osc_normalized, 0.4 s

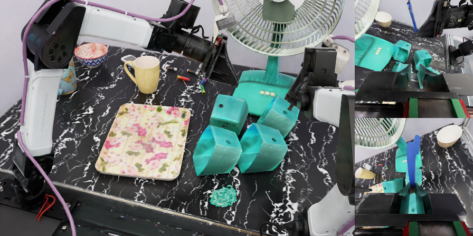R 369 -231 177, 92 6 -40, -8 -94 -33, 15. L 359 -74 201, 10 -95 -31, -96 -17 22, 26. Camera -475 -183 714, 76 23 -61, 30 -95 0

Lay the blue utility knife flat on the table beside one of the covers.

[-0.265, -0.053, -0.124, 0.189, 0.399, -0.089, 1.00, -0.001, -0.002, 0.002, 0.001, -0.005, -0.001, 0.41]
